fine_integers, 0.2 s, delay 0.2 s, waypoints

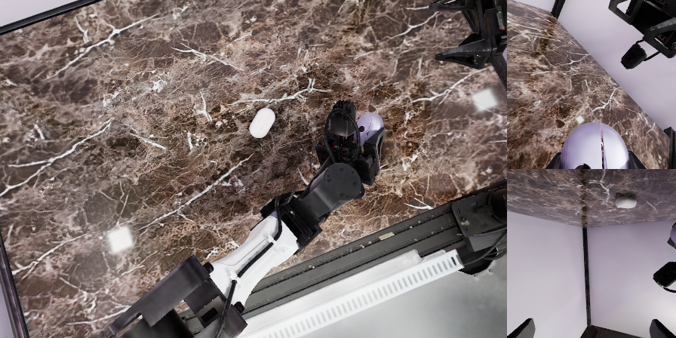R 330 -330 192, 31 88 -35, -94 35 3, 89. L 226 -173 117, 50 -83 -25, -63 -54 55, 48. Camera 126 91 766, 17 -7 -98, -37 -93 0
32956,-32991,19160,-11394,16709,8265,8939,22585,-17280,11678,19127,-4134,10331,4821

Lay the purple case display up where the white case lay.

32927,-32959,19341,-11298,16643,8254,9036,23387,-19752,8237,20180,-9106,10110,4424
